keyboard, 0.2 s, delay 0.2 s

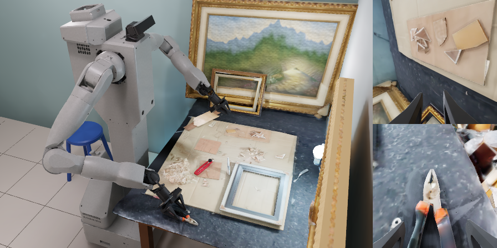R -29 1273 1116, 66 60 -44, -55 -1 -84, 66. L 268 1189 1872, 71 62 -33, -56 79 26, 23. Camera 1301, 0 56 83, 100 0 0

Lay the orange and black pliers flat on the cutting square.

R> f7 s1
